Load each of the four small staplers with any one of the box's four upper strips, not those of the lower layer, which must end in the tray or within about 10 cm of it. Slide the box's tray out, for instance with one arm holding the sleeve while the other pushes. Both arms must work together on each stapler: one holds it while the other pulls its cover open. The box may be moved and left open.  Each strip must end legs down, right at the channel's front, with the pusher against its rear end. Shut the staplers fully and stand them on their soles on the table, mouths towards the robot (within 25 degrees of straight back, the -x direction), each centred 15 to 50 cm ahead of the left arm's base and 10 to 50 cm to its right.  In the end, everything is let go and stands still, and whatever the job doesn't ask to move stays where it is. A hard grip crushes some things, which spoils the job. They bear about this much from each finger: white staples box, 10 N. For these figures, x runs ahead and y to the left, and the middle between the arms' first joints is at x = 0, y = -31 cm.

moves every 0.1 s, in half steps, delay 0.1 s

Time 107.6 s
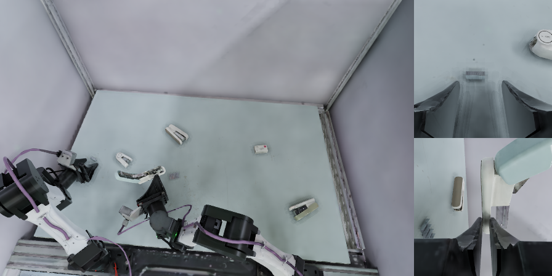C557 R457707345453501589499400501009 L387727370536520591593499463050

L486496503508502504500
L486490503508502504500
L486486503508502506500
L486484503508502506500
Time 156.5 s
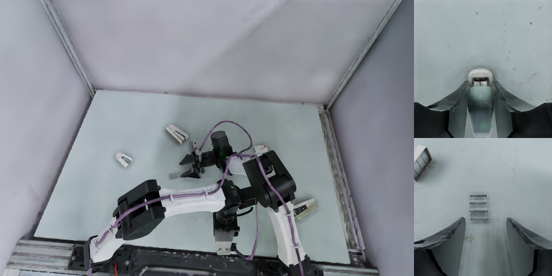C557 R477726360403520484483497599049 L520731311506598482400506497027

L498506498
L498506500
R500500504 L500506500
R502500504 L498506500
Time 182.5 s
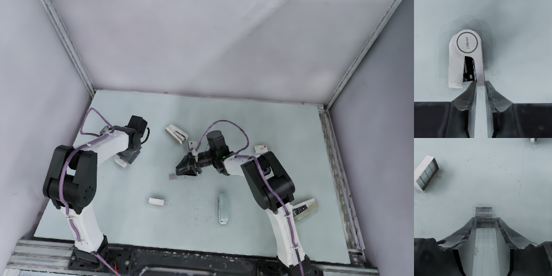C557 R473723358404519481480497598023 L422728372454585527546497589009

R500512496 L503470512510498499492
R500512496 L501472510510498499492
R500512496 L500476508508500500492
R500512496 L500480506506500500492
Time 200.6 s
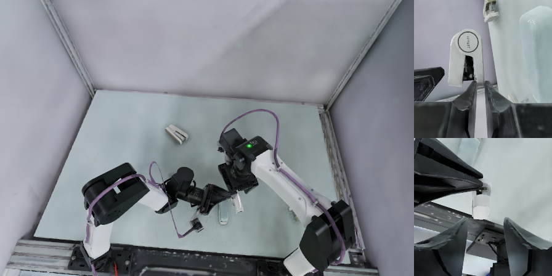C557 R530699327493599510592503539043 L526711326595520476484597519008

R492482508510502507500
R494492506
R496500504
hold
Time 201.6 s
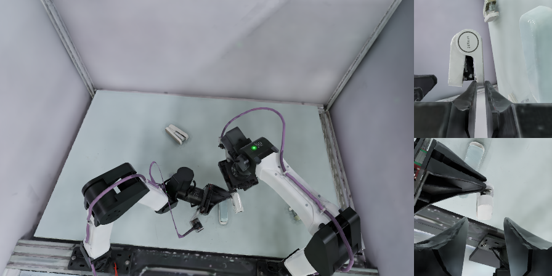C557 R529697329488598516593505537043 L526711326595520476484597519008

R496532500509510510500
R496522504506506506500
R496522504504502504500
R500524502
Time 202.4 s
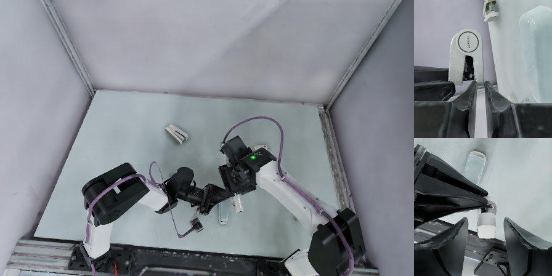C557 R528704329485597520594508533043 L526711326595520476484597519008

R504508498
R504508498498500498495
R504508498498500498495
R504508498498500498494
R504506498498500498494
R502504500500500500495
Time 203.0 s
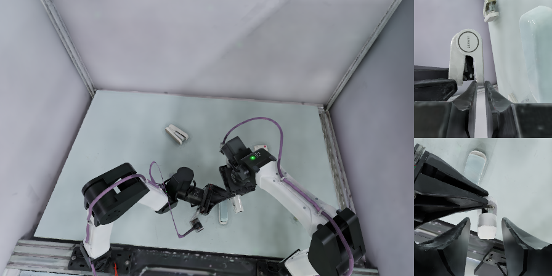C557 R528705328486597519594507533037 L526711326595520476484597519008

R502502500500500500494
R502502500500500500494
R502500502500500500494
R500500502500500500494
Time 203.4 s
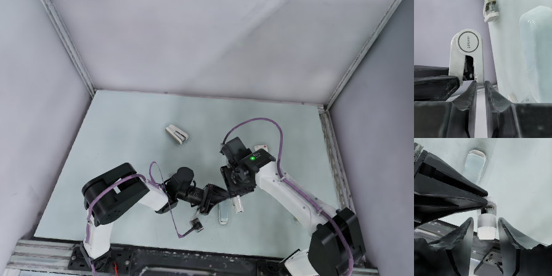C557 R528705328486597519594507533029 L526711326595520476484597519008

R500500502500500500494
R500500500500500500494
R500500500500500500494
R498500500500500500494
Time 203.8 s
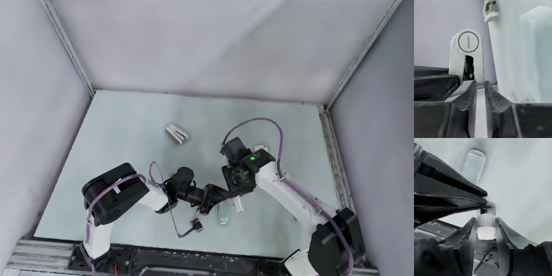C557 R529705328486597519594507533022 L526711326595520476484597519008

R498500500500500502494
R498500500500500502495
R498500500500500502495
R498498496498498500507
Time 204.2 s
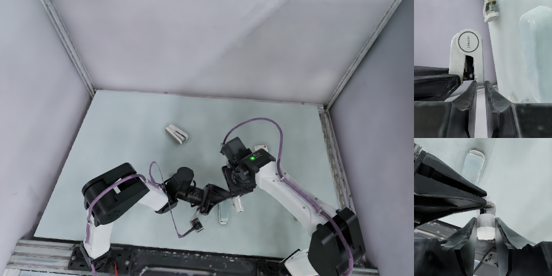C557 R529705328486597519594507533022 L526711326595520476484597519008

R500494494
R504492492
R505488490
R507484484
R509480479498500500500
R512474471
R516468465
R520464455
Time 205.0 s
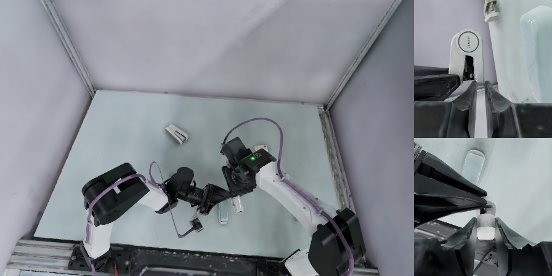C557 R529705328486597520594507533022 L527710326595520476484597519008

R521464447 L498504500
R523472441494502498500 L496508500
R523476437494500496500 L496512502
R523484435494500496500 L494514504496496504492
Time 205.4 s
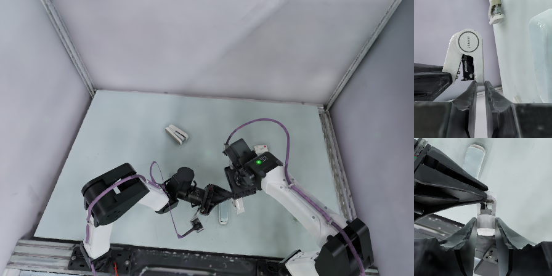C557 R530701326484596523594508533022 L527709325595519474487597520008

R524490431492500496500 L494512506496496504492
R524498429490500497500 L494512506498494504492
R524506427488500495500 L495510510498494502492
R524512429486498495500 L495506510
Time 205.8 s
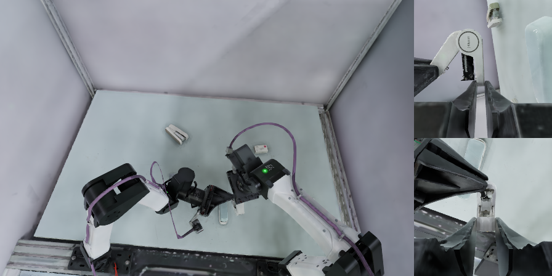C557 R531699322483595527594508532022 L527710324594520473485597519008

R524518431484498493500 L497500512502494500492
R523516439484498493500 L501494514504494498492
R521518441481498491500 L503490512504496496492
R521520443481498491500 L503486512504498494492
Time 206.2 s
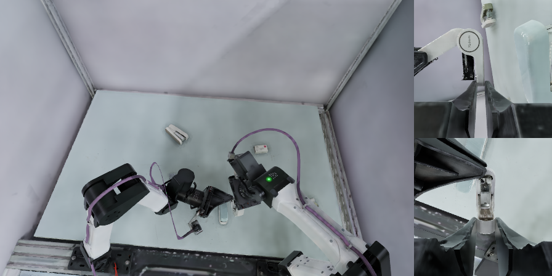C557 R532700318482594528594509533022 L526712324594522474482597517008

R519524441481498491500 L503486510504498494492
R519524441482498493500 L502484508504500494492
R519524441481498491500 L504480508506500494492
R519524443479496491500 L504478508506500492492
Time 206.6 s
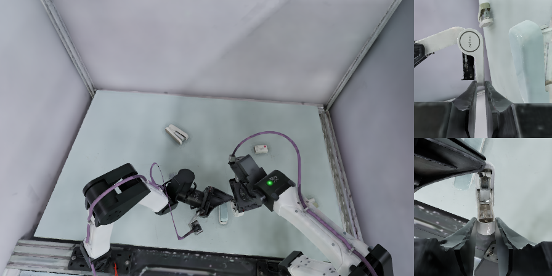C557 R532701317482594528594508533022 L526713324594523475481597517008

R517524445479496491500 L504478506506500492492
R517524447479496491500 L504478504506500494492
R515520449479496491500 L506480502506502494492
R515518449479496491500 L506480498504502494492
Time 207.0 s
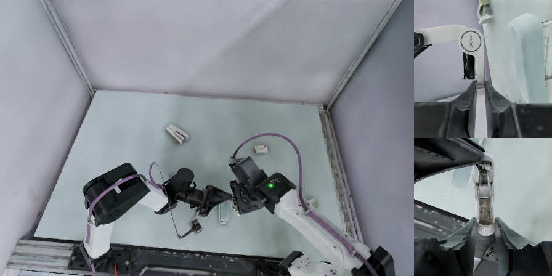C557 R533702316482594528594508533022 L526713326594523476481597517008

R513518451479496491500 L508480498504504494492
R514518453480498493500 L506482496504504494492
R512516457482498493500 L506484496504504494492
R507508474488500497500 L506490494
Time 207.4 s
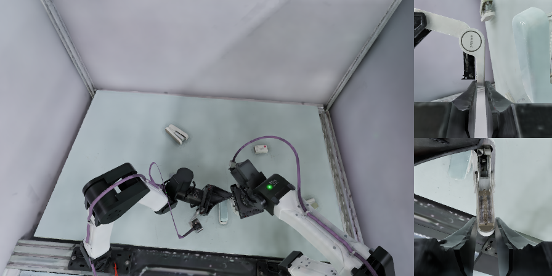C557 R535704311485596523594506533022 L526711327595521477483597519008

R500498492 L503500490
R498496502 L501510490494504504492
R496496504 L502510492494502506492
R496496504 L502510492494502504492
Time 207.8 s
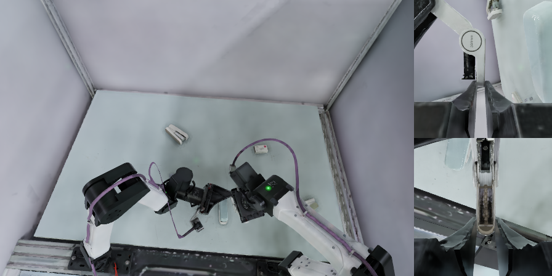C557 R535705309486597519594507533022 L526710327596519477486597521008

R496496506 L502508494496502504492
R498496506 L500508494
R498496506 L500506496
R498494506 L500506496
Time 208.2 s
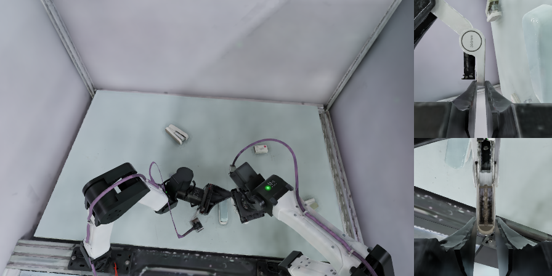C557 R535705308487597518594507533022 L526710326595519476486597520008

R498494508 L500506496
R498494508 L500506498
R496494508 L498506498
R496496508 L498506498
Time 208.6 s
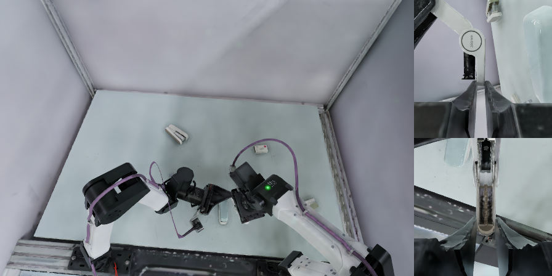C557 R535705308487598517594507533022 L527710326595519476486597520008

R496496508 L498506498
R496498508 L498508496
R496498508 L498508498
R496498508504500502517 L498506498
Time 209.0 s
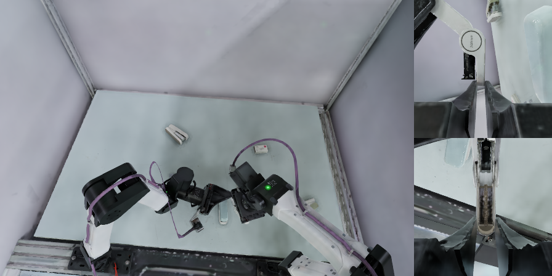C557 R535705308487598517594507533022 L527710326595519476486597520008

R496498508504498502517 L498506498
R498498508504500502513 L498506498
R501498510 L498508494
R502498508 L498506494
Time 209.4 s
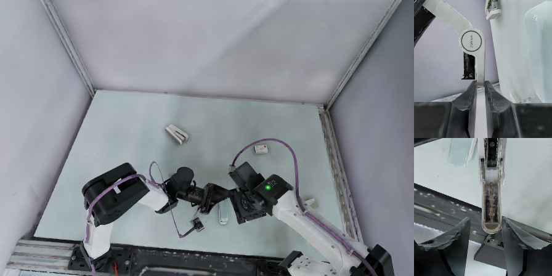C557 R534705308485597517594509533038 L527710327595520477485597520008

R502498506 L498506492
R508494498502500496500 L498506492
R513490489500500496500 L498506494
R517482483498498494500 L498504494
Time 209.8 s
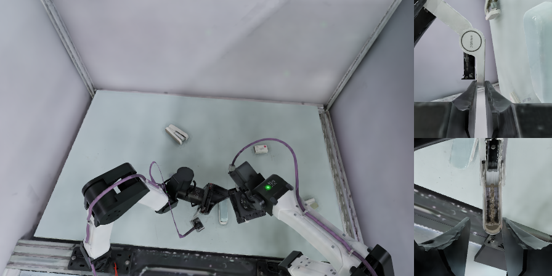C557 R534704309484597518594509533038 L527710327595520477484597519008

R521476477498498494500 L498504494
R521468473496496496512 L498504494
R520464469496494498512 L498504494
R529458482501502510509 L498504494
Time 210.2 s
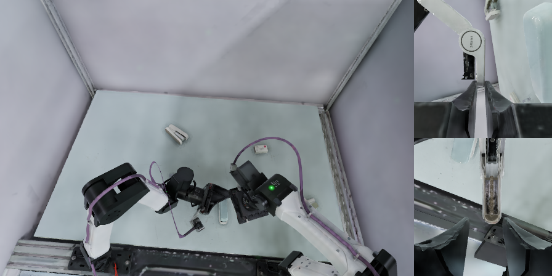C557 R535701308484597518594509533045 L527710327595520477484597519008

R538454496503512520500 L498504494
R553460517507524526500 L498504496
R562466531511532527500 L498504498
R552480541516528529500 L498504498
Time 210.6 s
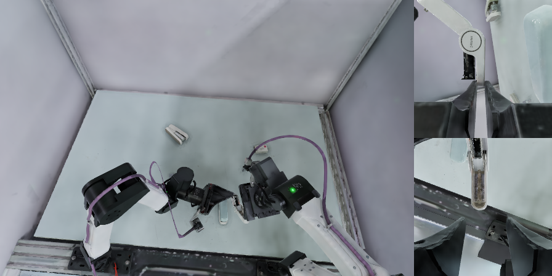C557 R541694310477594525596517524049 L527710326595520476485597519008

R543490548522520533500 L498506498
R531504558530510534500 L498504498
R526512567536504534500 L498504500
R516516575546494530500
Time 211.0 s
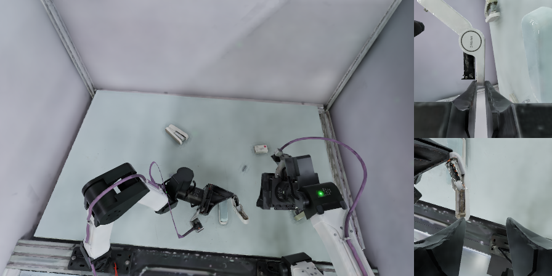C557 R550691318470586541595529509049 L526710326595520476484597519008

R510516584552486527500
R505518586557478523500
R503516588561472519500
R497518586563468513500
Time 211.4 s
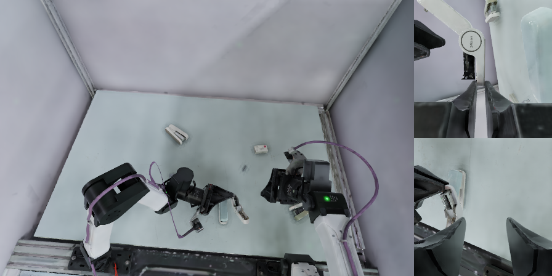C557 R555695328461572557592538515049 L526710326595520476484597519008

R495516586565464509500
R491516585564462505500
R490514583566462502500
R488512577566460500500
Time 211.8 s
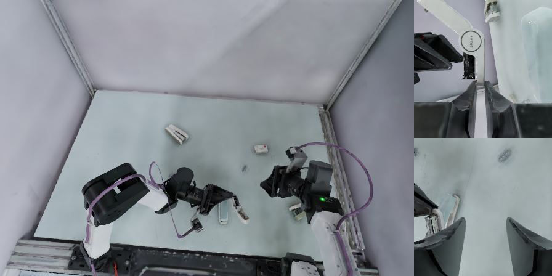C557 R556701340451556567587536534049 L526710326595520476484597519008

R484510571566460498500
R482506567566460496500
R477508561566460494500
R475510555564458495500
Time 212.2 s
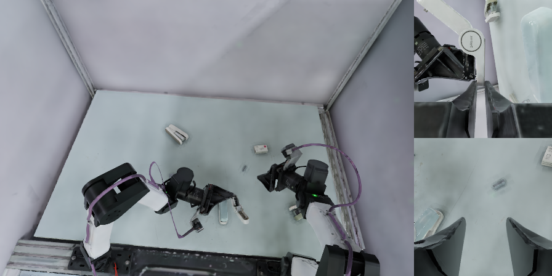C557 R555706350440539570580526554049 L526710326595520476484597519008

R473514552564458493500
R466526546558458493500
R464534536550460495500
R469520522540468496500
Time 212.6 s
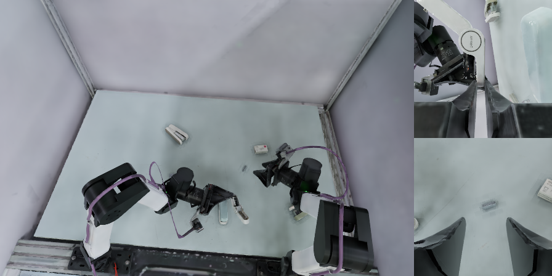C557 R552714359430526566571513570049 L526710326595520476484597519008

R471512518536472496500
R471502520534474496500
R473510519528476498500
R475518511520480499500
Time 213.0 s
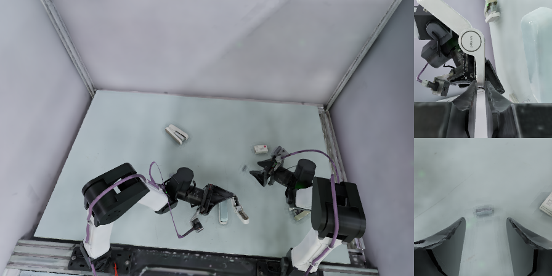C557 R550719363424520561563503577049 L526710326595520476484597519008

R480508503516484499500
R484504499514486499500
R486504499512488499500
R488512495506490500500
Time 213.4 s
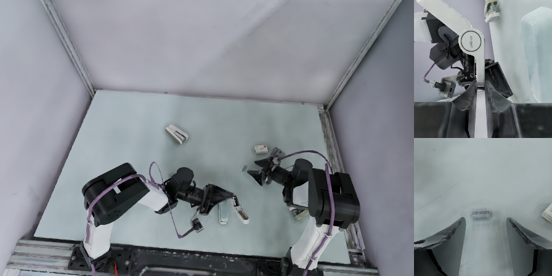C557 R548722365421517559560499580049 L526710326595520476484597519008

R488516493504492500500
R487514491502492502500
R488514493502492502500
R488510493502492502500
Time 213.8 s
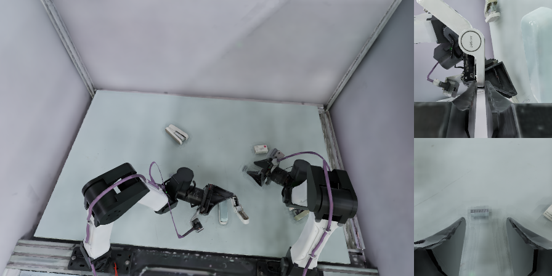C557 R548725365421517558559499581049 L526710326595520476485597519008

R488504493502492502500
R487500491504492502500
R487498491502492502500
R487500489502492502500
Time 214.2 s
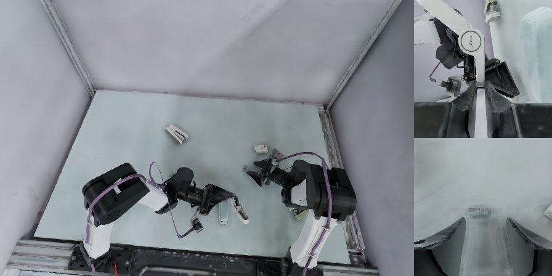C557 R548726366420517558559498581049 L526710326595520476485597519008

R487500489500492502500
R489500491500494500500
R492502492
R496502494
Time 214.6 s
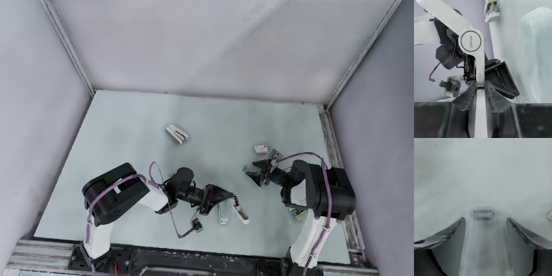C557 R547726365419516556557498582049 L526710326595520476485597519008

R500502496
R502502496
R502504496
R502502496
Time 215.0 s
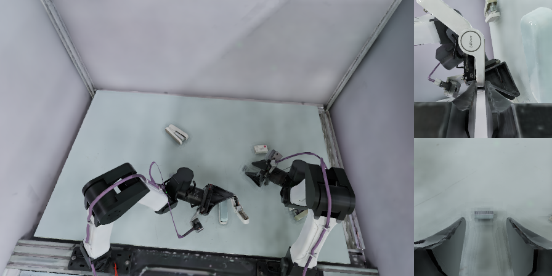C557 R546726365418516556556497583049 L526710326595520476485597519008

R502502496
hold
hold
hold
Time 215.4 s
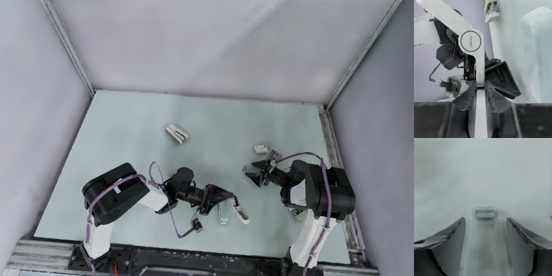C557 R546726364418517555556498583049 L526710326595520476485597519008

hold
R502496502
R500496502
R500496502
R496502508504500500500
R495506512506502500500
R493512512
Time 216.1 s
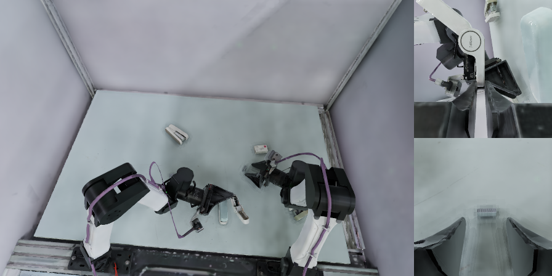C557 R546726364418517555556499583049 L526710326595520476485597519008

R491518511502500500500
R488524509
R489522513496500502500
R489518515
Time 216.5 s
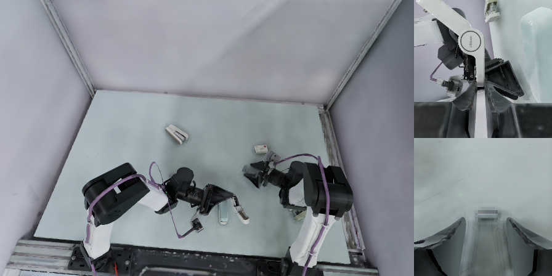C557 R545728364418516554555497584049 L526710326595520476485597519008

R489516519498500500500
R491510521
R493508520500500500500
R495510516
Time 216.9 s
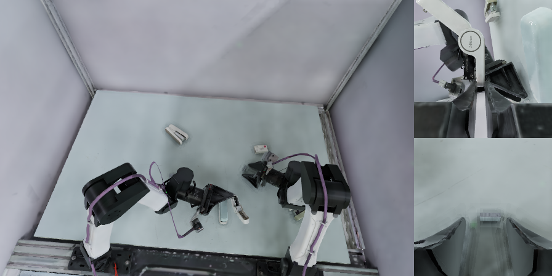C557 R543729365417516553553497585049 L526710326595520476485597519008

R497512514
R497514512
R497514512
R499514510
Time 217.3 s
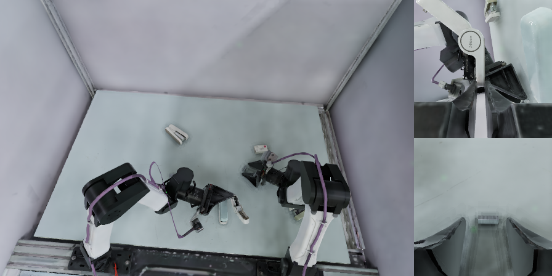C557 R543728365417516553553496585049 L526710326595520476485597519008

R498512508
R500504506
R500500504
hold
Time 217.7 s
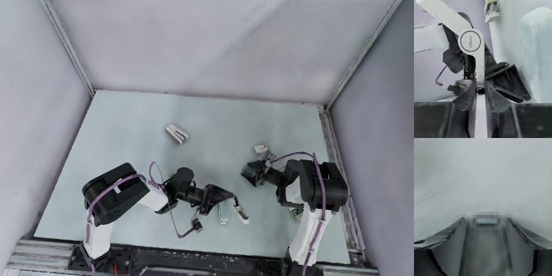C557 R543730366417516553554498584049 L526710326595520476485597519008

hold
hold
R500498500500500500460
R500498500502500500460
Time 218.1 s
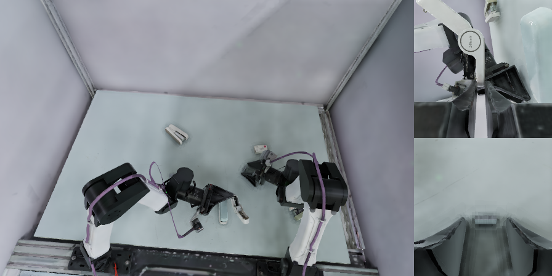C557 R543730367417517554554498584044 L526710326595520476485597519008

R500498500502500500462
R500498500502500500477
R500500500500500500477
R500502498500500500477
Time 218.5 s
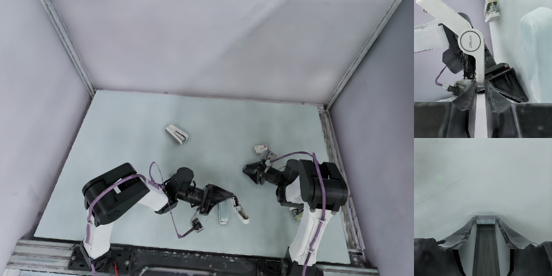C557 R543730367417516554554498584023 L526710326595520476485597519008

R500496496496500500490
R500490494494500500490
R500478496496500500490
R500464500500500500490
R500464502
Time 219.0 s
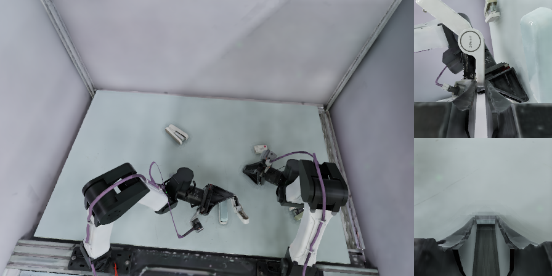C557 R543730367417517553554499584023 L526710326595520476485597519008

R500474500
R500486498
R500492496
R500490496
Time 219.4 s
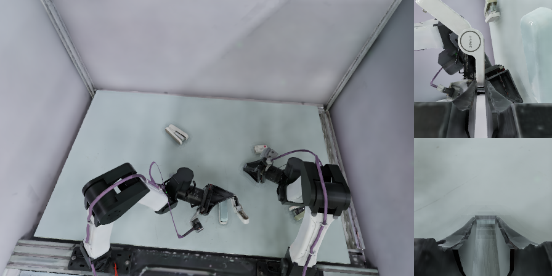C557 R543727367417516554554498584024 L526710326595520476485597519008

R500490498
R500490498
R500492498
hold
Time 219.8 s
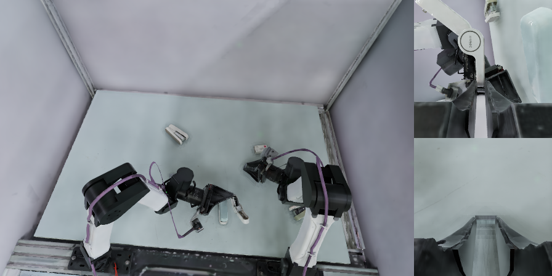C557 R543726367417516554554498584024 L526710326595520476485597519008

hold
R500504496
hold
hold
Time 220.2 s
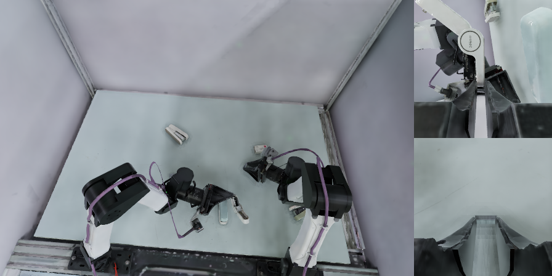C557 R543725367417516554554498584024 L526710326595520476485597519008

R500496494492502502490
R499488490484504505490
R499482488474508507490
R499480486466514510490
R499486482459518512490
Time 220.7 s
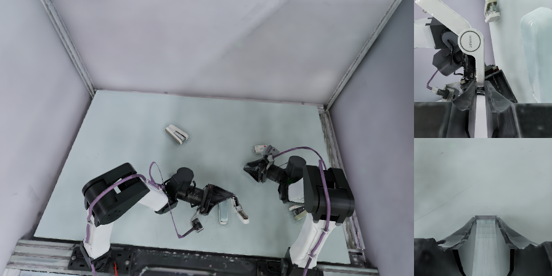C557 R543723366418518554556504583024 L526710326595520476485597519008

R499496476451520513490
R497500472447522515490
R497498472447524515490
R496500468445526515490
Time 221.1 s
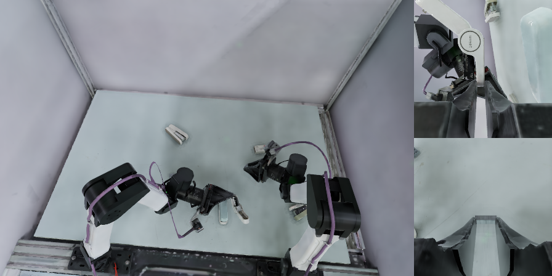C557 R542719363422524557562522575024 L526710326595520476485597519008

R496500468443526515490
R498496468445526515490
R498494468445528515490
R496492466445528515490
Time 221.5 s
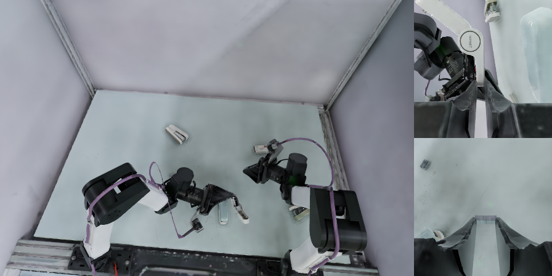C557 R541716359426532560567543560024 L526710326595520476485597519008

R496490466443530515490
R496488466443530515490
R498486468443532513490
R498478470445532513490
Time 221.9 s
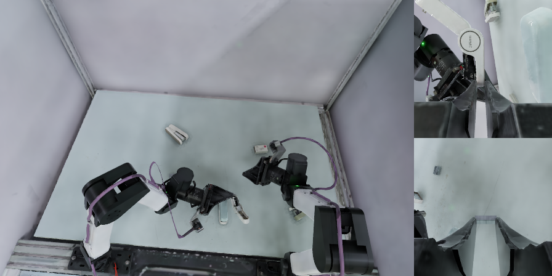C557 R540713353432541560570560539024 L526710326595520476485597519008

R499468476447534511490
R499462478449534511490
R501460476449536511490
R501462474448536509490
